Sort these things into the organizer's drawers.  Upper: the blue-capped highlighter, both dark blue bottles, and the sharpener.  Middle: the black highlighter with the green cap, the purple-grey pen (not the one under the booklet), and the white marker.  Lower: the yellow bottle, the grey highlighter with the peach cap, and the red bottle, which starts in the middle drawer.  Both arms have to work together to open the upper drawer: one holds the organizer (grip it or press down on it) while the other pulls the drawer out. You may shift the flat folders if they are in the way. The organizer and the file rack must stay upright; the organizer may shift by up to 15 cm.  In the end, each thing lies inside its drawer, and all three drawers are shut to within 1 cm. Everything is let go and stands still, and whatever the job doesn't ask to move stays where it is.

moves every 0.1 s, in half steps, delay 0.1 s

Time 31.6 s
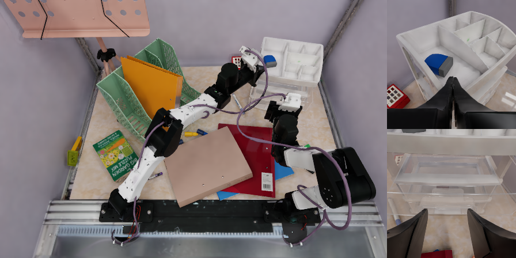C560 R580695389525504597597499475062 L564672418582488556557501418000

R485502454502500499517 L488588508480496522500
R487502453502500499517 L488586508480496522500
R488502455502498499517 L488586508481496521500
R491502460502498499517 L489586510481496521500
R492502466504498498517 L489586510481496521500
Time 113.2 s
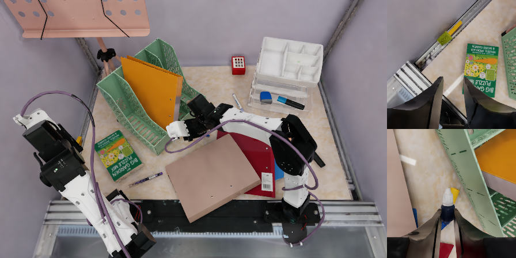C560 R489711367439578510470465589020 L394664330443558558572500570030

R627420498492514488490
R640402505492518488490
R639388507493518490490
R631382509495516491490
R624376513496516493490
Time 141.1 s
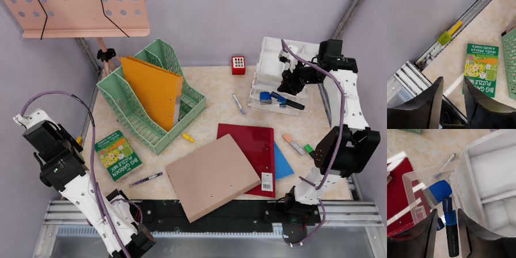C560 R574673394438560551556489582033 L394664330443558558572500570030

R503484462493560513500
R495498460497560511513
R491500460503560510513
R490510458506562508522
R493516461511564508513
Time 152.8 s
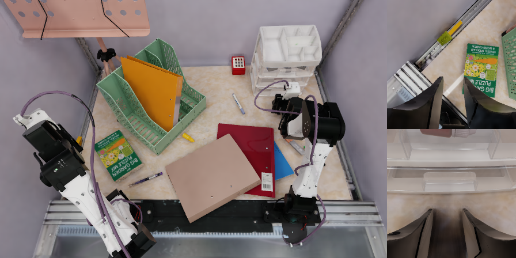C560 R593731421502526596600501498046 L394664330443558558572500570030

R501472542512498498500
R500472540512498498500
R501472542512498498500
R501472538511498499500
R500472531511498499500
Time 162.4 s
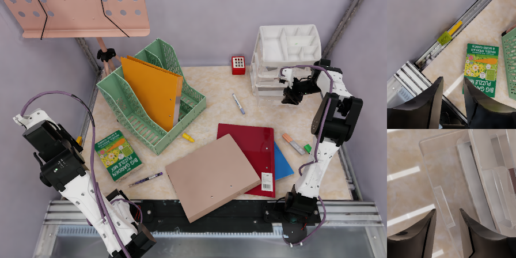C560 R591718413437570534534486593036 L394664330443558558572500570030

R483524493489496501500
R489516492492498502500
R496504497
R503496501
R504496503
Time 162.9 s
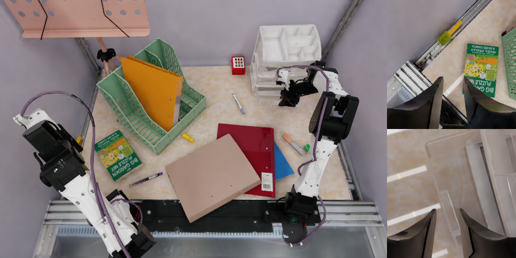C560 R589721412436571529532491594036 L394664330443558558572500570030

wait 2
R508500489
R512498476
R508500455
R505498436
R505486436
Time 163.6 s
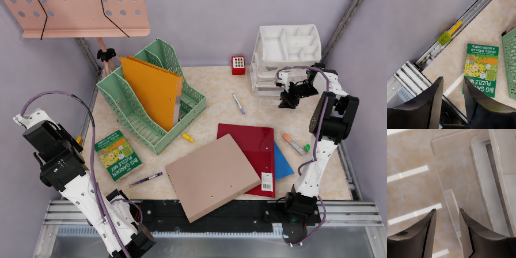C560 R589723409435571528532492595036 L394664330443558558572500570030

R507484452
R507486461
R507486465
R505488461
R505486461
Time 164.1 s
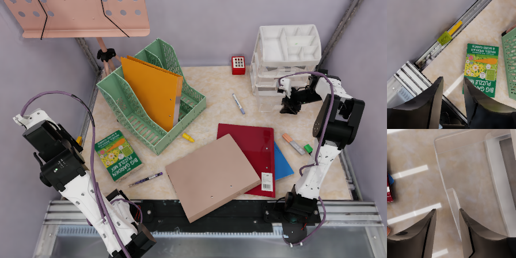C560 R589722402435571528531491595036 L394664330443558558572500570030

R505488466
R505486466
R505486466
R504486469
R505486475
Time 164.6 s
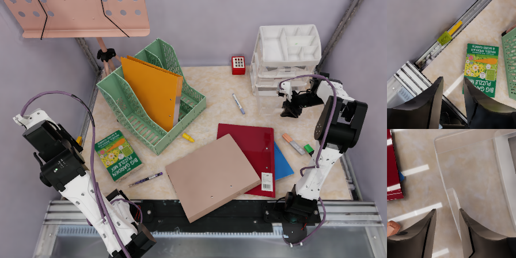C560 R589722398435571528531491595036 L394664330443558558572500570030

R503488480
R504488482
R502488483
R502488483
R502488483
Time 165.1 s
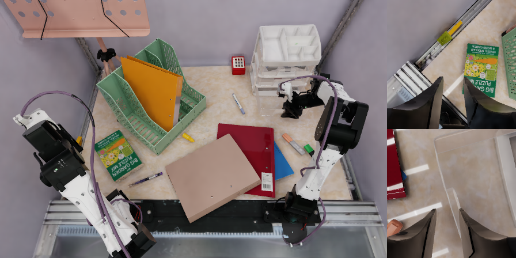C560 R589722397436571528531491595036 L394664330443558558572500570030

R504488487
R503492492
R500498496
R496502497
R495504498
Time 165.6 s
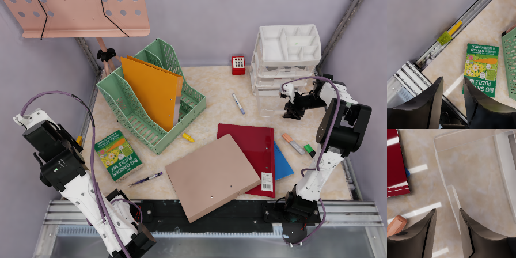C560 R590720395436571530532490594036 L394664330443558558572500570030

R495504498
R495504498
R496502500
R496504500
R496502500
R496502500
R496502500
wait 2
R495500507
R492496515502498499500
R493482517506498499500
R495466516510498497500
R495444516516500496500
R498422517521500493500
R499408512520512490504
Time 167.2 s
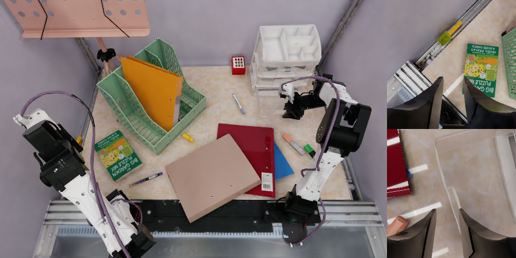C560 R590719395436571530532489594036 L394664330443558558572500570030

R503408505512524489500
R510448477502534490510
R522490451493540490508
R531520441488540490506
R540528441489544488500
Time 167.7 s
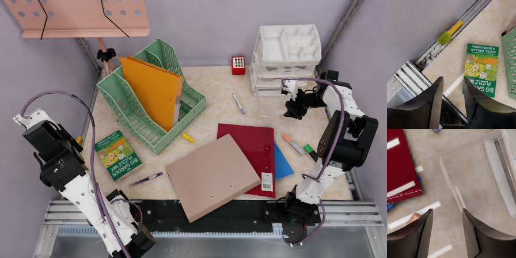C560 R588709389441571538543488589047 L394664330443558558572500570030

R549524448496546484500
R553520455500544482500
R552520457500546482500
R552522466502544481500
R549526468500542482500
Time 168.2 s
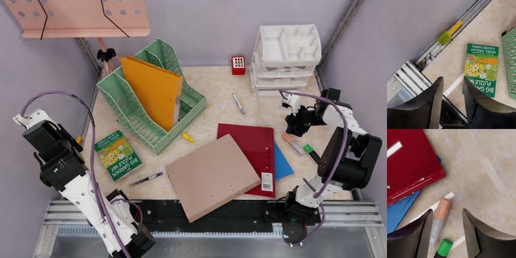C560 R590716373452577543562495579047 L394664330443558558572500570030

R545516483502534483500
R544514498502528486500
R542514503503524487500
R539518502501522488500
R536518500501520488500
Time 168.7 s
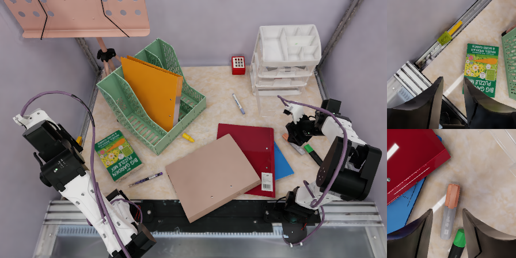C560 R593721366460580545573497569047 L394664330443558558572500570030

R536512504503518487500
R535508507503516487500
R535506507503514487500
R533506508503514487500
R532508506503514489500
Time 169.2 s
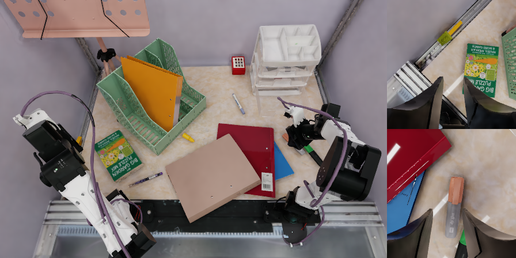C560 R594724364463582544577500564047 L394664330443558558572500570030

R531504509503512489500
R531500511505510488500
R529496517507508487500
R529496517507508487500
R528496515507508487500
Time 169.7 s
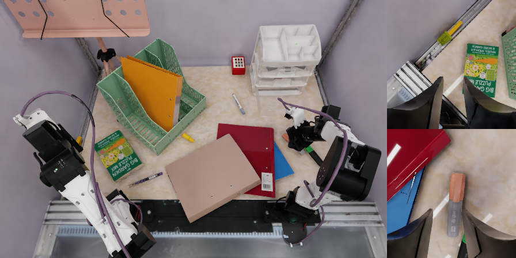C560 R595726363464582544578501562047 L394664330443558558572500570030

R528496515505506488500
R524496512505506488500
R516496510505504493500
R511496508504502495500
R505496504
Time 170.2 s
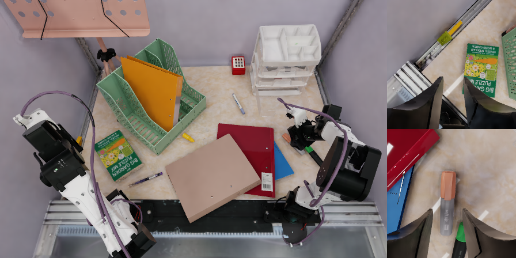C560 R598726364469583547580495560047 L394664330443558558572500570030

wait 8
R493504499
R487508497496498502500
R485512497
R484512499
R486518498495498503500
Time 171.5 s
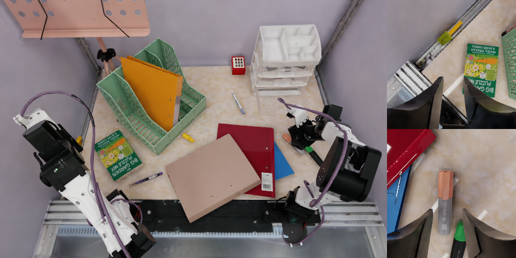C560 R598726364470583547580495559047 L394664330443558558572500570030

R489520501493498504500
R493520504493498504500
R492526502491498505500
R493526504491498505500
R494522505491498505500
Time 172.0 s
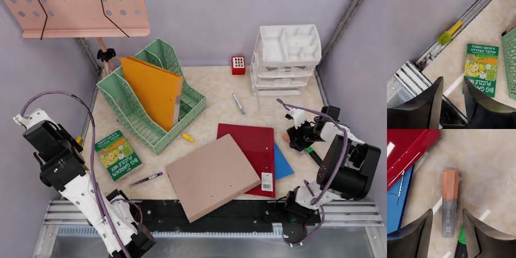C560 R597728363469584545580498560047 L394664330443558558572500570030

R495522507491498505500
R496522509493498504500
R497518513495498503500
R498510514
R499504516
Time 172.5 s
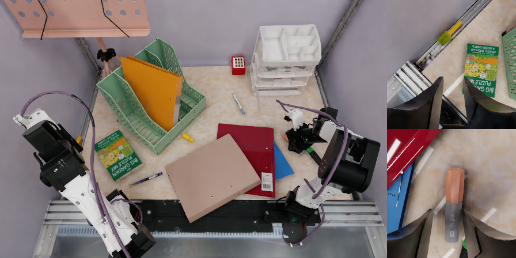C560 R596732362467585540580503560047 L394664330443558558572500570030

R500500518500498500461
R500500518500498500461
R500500518500498500472
R499500516500498500487
R498500510502498499487
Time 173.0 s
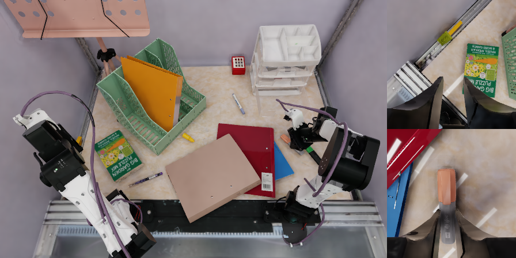C560 R597733363466585540580504560022 L394664330443558558572500570030

R498500505500500500487
hold
hold
hold
hold
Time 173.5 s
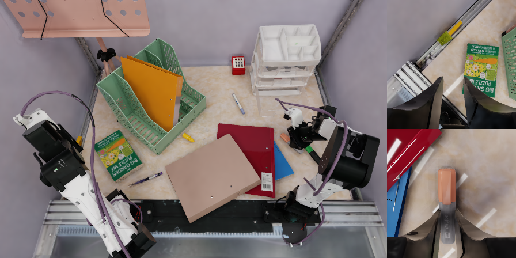C560 R596733364466585540580504560022 L394664330443558558572500570030

R496474502509500495490
R492448502517502494490
R480416517517500494490
R469394527514498493490
R476390553509490495490
R489390575508484494490
R507410580506482495490
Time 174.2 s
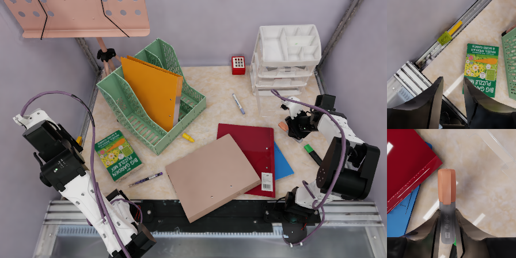C560 R592716373468582548577493563022 L394664330443558558572500570030

R511442569502480495490
R509468556497478495490
R504482534497480495490
R501488545500478496490
R499494555500476496490
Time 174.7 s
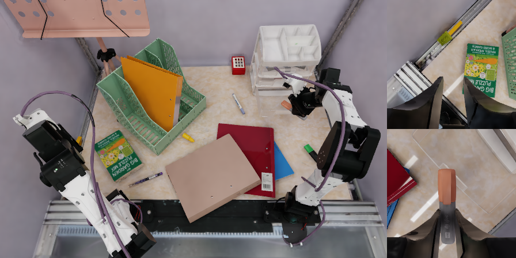C560 R595705389467581548571487570022 L394664330443558558572500570030

R502498573499474494490
R499502559500478496490
R497516551501478497490
R498526548501476497490
R502534564504474498490
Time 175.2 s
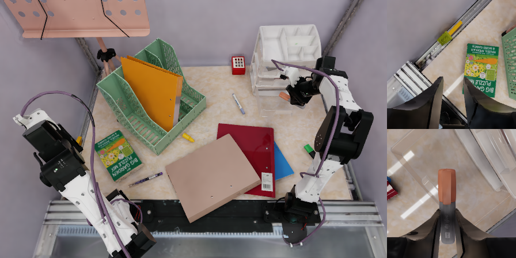C560 R596707402465582545562485577022 L394664330443558558572500570030

R499532555504478498490
R495544539503480501490
R493544526502480504490
R495542530505482504490
R498540530505484504490
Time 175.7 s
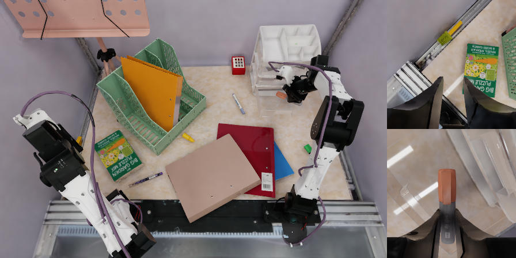C560 R597717411462584540554485583022 L394664330443558558572500570030

R496524522506486504490
R498514517507490505490
R496508513505492506490
R497508511504494507490
R497512508503494505490
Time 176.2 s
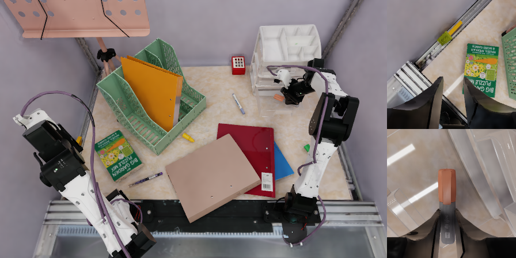C560 R598724414460584537551487585022 L394664330443558558572500570030

R496512505501494506490
R496510505501494506490
R497510504501496506490
R496510502501496506490
R496504502503496505490
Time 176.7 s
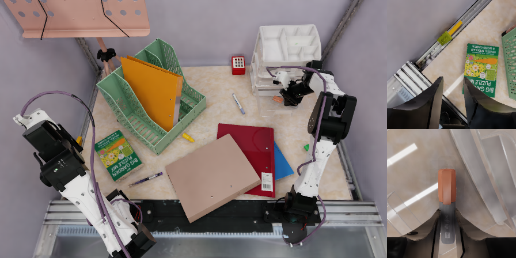C560 R598728414459585535551489585022 L394664330443558558572500570030

R496498502503496505490
R496496502503496505490
R496496502503496505490
R496496502503496505490
R496494502503496505490
R496492502505496504490
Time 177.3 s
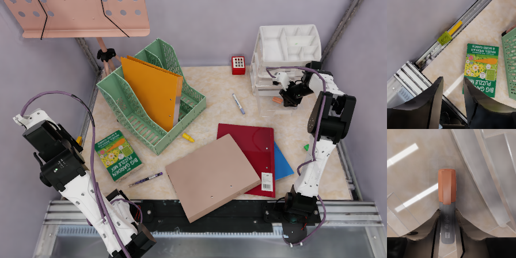C560 R597729414459584534550490586022 L394664330443558558572500570030

R498494501
hold
hold
hold
hold
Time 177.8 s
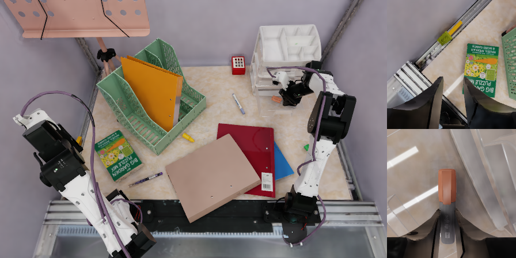C560 R596728415456583535549489587022 L394664330443558558572500570030

hold
R503500496500502500514
R503500496500502500513
R501500497500502500512
hold
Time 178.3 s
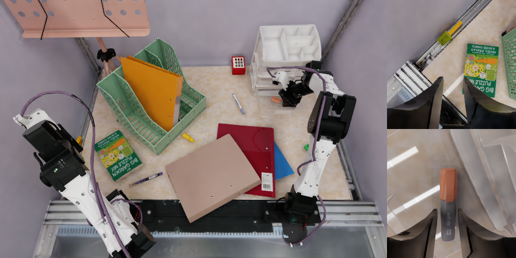C560 R596728415456583535549489587034 L394664330443558558572500570030

R502500495
R502500495
R502500495
R502496499
R502496499
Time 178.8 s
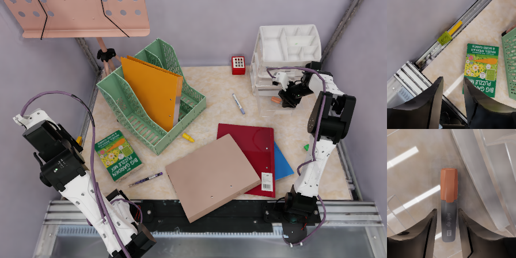C560 R596729414456583535549489587034 L394664330443558558572500570030

R502494499
R502494499
R503494501
R501492502
R501492502
R501494502
R501494502
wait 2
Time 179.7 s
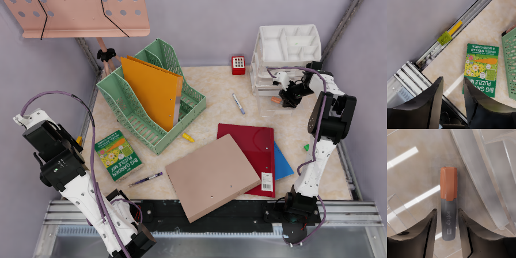C560 R596728414456583535549489586034 L394664330443558558572500570030

hold
R494476501502498499500
R488452502506498499500
R471424501510498502500
R455402505513498504500
R425394498512498510500
R394400491507496514500
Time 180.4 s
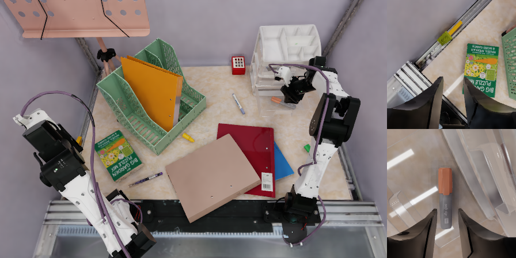C560 R596718415457581541550484585034 L394664330443558558572500570030

R380428481502496517500
R382454471498498519500
R393478463496500518500
R426496475496502513500
R427500481499502512500
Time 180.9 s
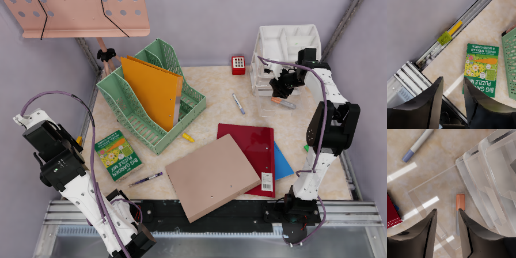C560 R577703410451576543550485585034 L394664330443558558572500570030

R421502482502502512500
R408504473502502512500
R422498484503500510500
R424498488505502509505
R425504489507504510505
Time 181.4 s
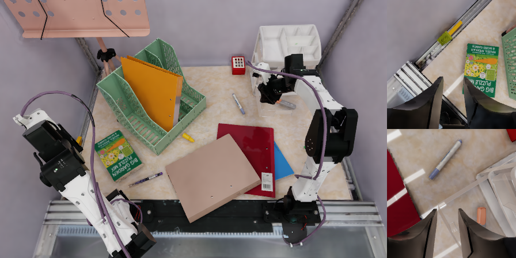C560 R564702404446573542552489585035 L394664330443558558572500570030

R414516477503504510500
R427514486504502507500
R431510493505504506500
R434514494507508505500
R422522484505508506500
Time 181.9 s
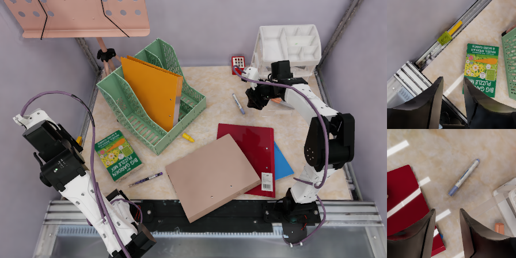C560 R550703398441569542552493585039 L394664330443558558572500570030

R434518489506506504500
R432514495507506505500
R434516498510510506500
R421522491509510509500
R434518494508508507500
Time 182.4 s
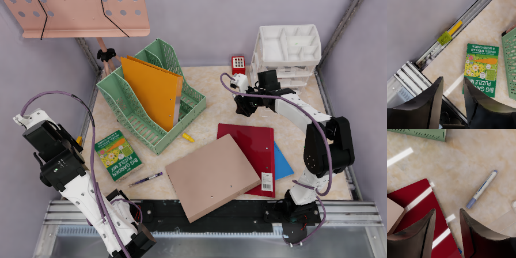C560 R537706393439566543554496584039 L394664330443558558572500570030

R432514499510508506505
R432512504511510508505
R419518495512510510500
R432516495510508506500
R433514496511508508500
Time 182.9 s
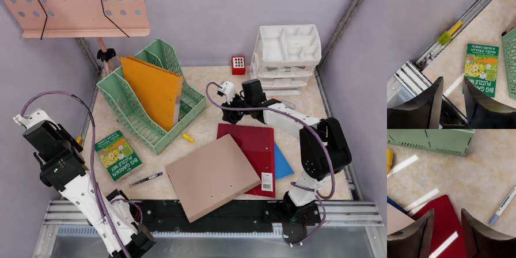C560 R523710387435563544554498584043 L394664330443558558572500570030

R433514501512510510500
R419520495513510511500
R429522494509508509500
R428526496509508509500
R429532498506510508500
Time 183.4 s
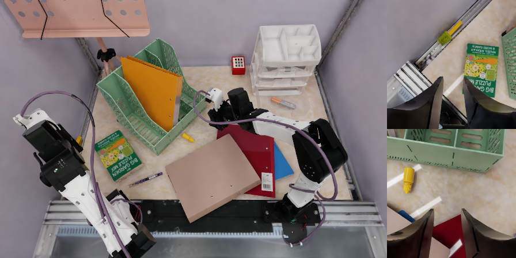C560 R510710382431556546554499584043 L394664330443558558572500570030

R417544491506510508500
R432544490505508504500
R432544490505510506500
R437540496506512508500
R433540496507512510500
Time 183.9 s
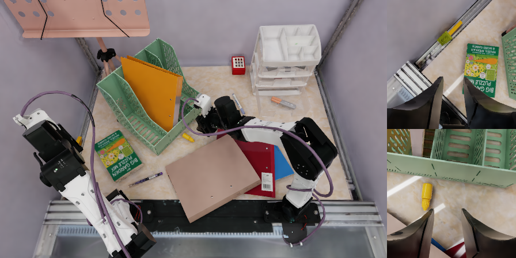C560 R498713379428551547555500583043 L394664330443558558572500570030

R435542491505508509500
R456536498505508504500
R467534506504510503500
R471534506504510503500
R470538502503508501500
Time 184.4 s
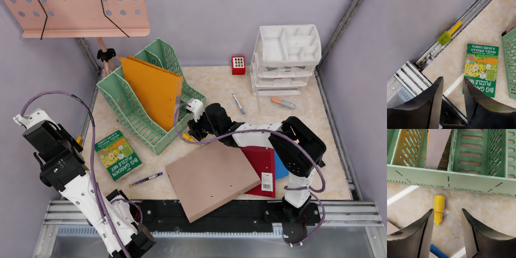C560 R489716376427548548556503583043 L394664330443558558572500570030

R470538502504506500500
R472534503504506500500
R474530507504508500500
R474530507504508500500
R472528507504506500500
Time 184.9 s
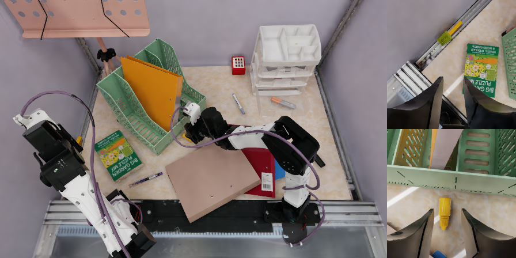C560 R486720374427548548557504582043 L394664330443558558572500570030

R475524508505506502500
R479518511507506501500
R480510513508506503500
R482510514507506501500
R484512513507506501500
